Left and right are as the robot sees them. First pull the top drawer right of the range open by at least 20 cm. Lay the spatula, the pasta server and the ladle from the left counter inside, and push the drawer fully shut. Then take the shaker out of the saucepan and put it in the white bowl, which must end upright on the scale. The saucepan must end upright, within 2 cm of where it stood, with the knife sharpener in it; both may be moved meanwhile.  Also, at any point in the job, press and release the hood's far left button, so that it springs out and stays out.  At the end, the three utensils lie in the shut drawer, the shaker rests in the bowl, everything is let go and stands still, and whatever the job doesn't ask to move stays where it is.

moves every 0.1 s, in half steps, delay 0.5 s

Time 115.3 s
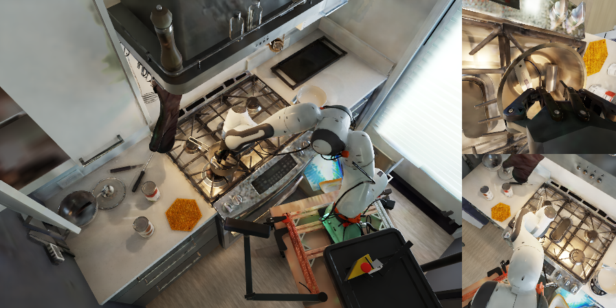C562 R487855432473592473433462436038e593733401

R498506499
R500506500
hold
hold
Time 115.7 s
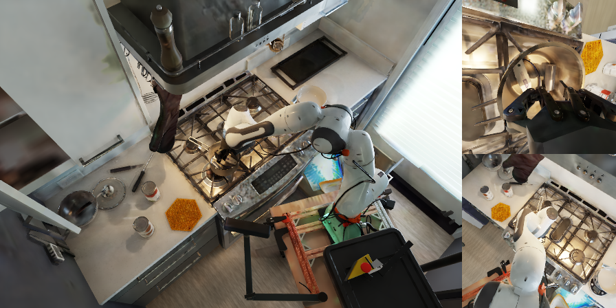C562 R487855431472592471434460437038e594733402

hold
hold
hold
R491522490
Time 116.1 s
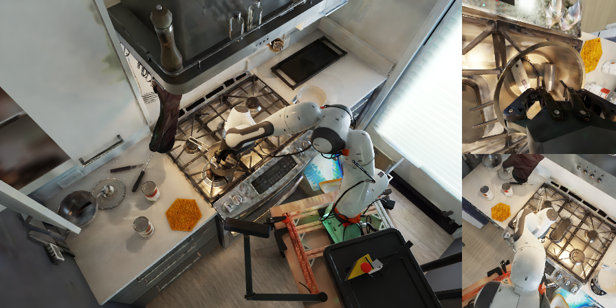C562 R486856431470591472434459438038e594733402

R481544480
R479560478
R477568479
R480562486
R482550492
R485530499
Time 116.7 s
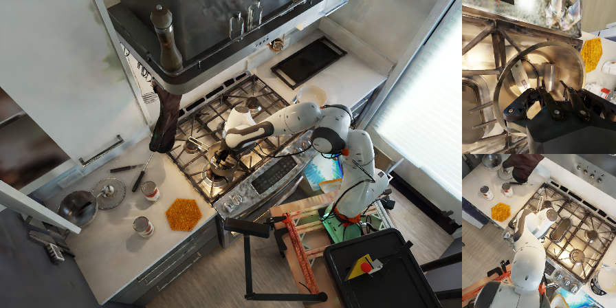C562 R486857431470591472434459438038e593734403

R489518505
R489512507
R490508509
R488506509
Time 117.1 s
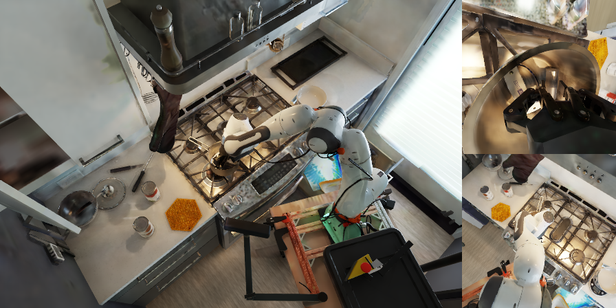C562 R484866427470591471433458438038e590738404

R490506509
R493506506
R497504505
R500504502500500498463
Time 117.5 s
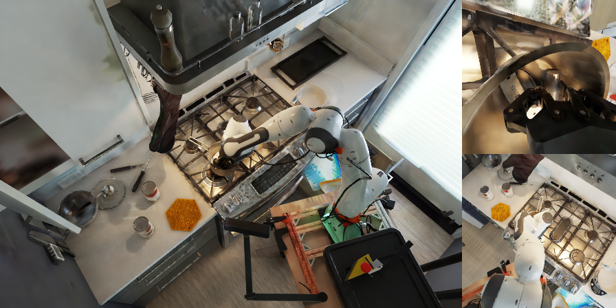C562 R484868426470591471433458438038e589739405

R504504501500500498463
R506502499498500499466
R505502497498500499470
R505502497498500499470
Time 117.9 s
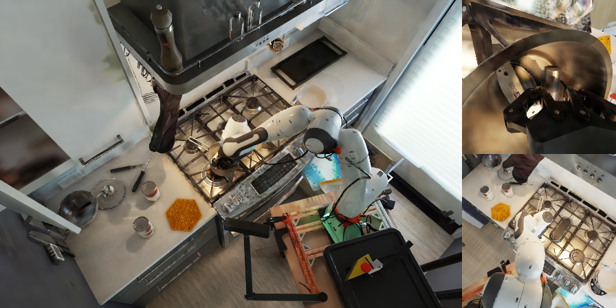C562 R482868427469591472434458438038e588740405

R505500497498500499470
R514476505
R522450513
R529420520
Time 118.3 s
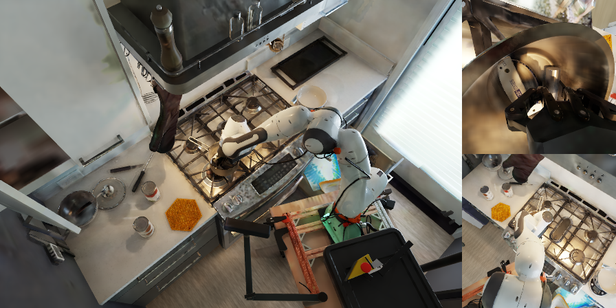C562 R482868428469591472434459437031e588740405

R535392525
R536358524
R538334520
R541322515
R531362503
R531364501
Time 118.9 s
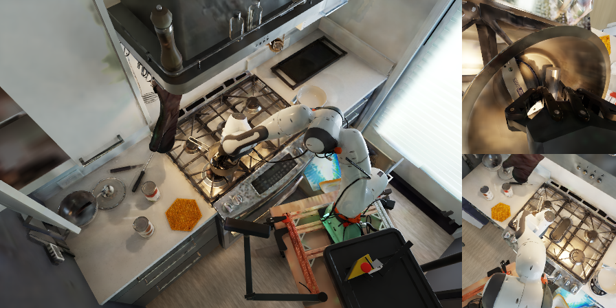C562 R484864431470591471433458438031e591738404

R522408491
R516438488
R509462486
R507476484
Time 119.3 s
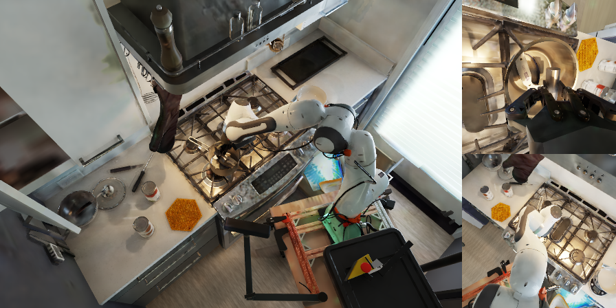C562 R488844436471591472434459437031e597730400

R505480485
R505480485
R505480485
R506484488
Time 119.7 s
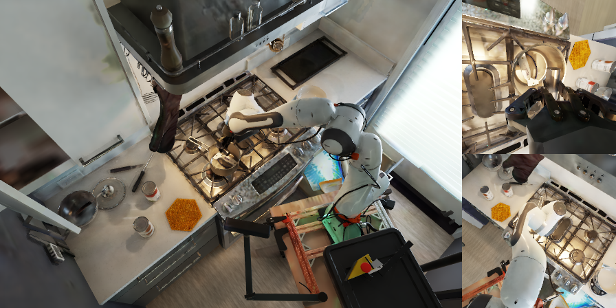C562 R490834437471592472434460437031e601726397

R508490492
R507496494
R503500497
R500504500
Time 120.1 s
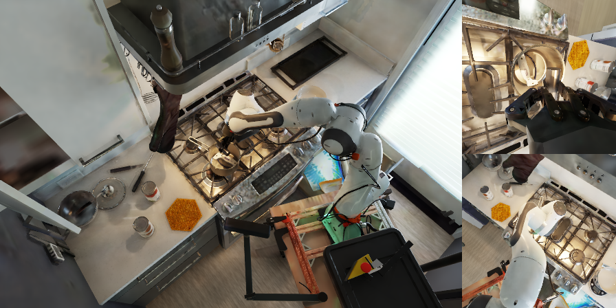C562 R490833436470591471434459437031e602725396

R499504502
R497502503
R495502503
R495502503
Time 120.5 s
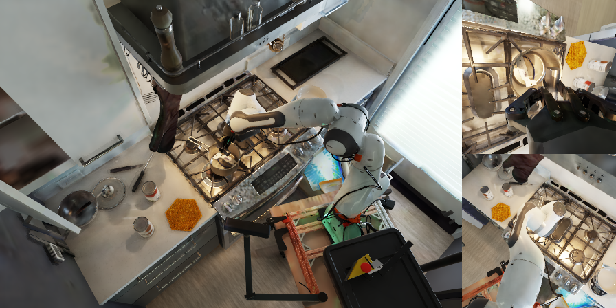C562 R491832435470591471434458438031e603724395

R495502503
R495502503
R495502503
R495502503
R519502520502512500490
R542502539502522500490
R566504554501532498490
R584502562503536497490
R592498561503540495490
R593496556503540495490
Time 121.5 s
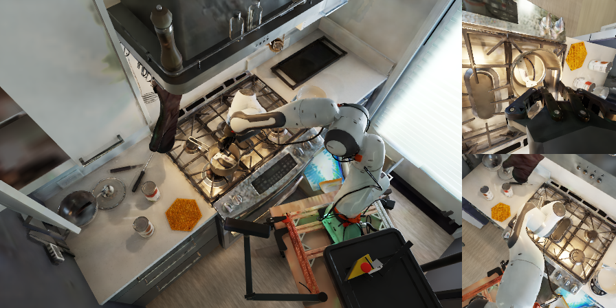C562 R491832435470591471433458438031e604724395

R592494552503540495490
R592496552503540495490
R592496552505540495490
R592496552505540495490
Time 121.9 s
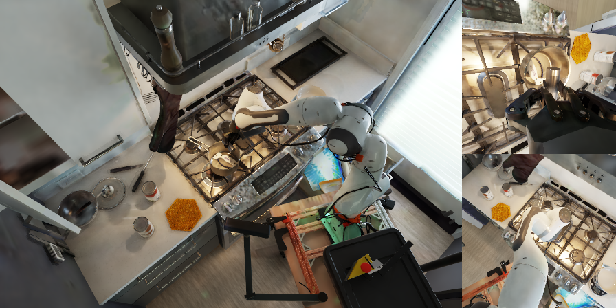C562 R500833444467591475424459450031e607722394

R592496552503540495490
R590496551503540497490
R590496553503540497490
R590498553503540497490
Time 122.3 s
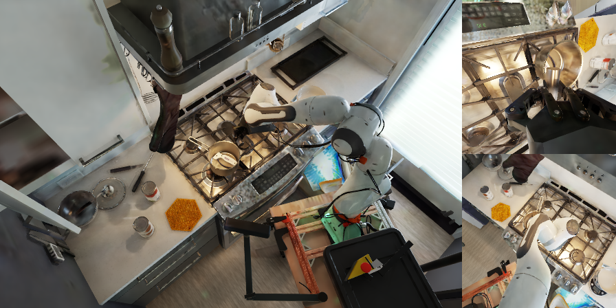C562 R512833454465592482415460466031e611719391

R588498553503540495490
R588498553503538495490
R586498554503538495490
R586498554503538495490
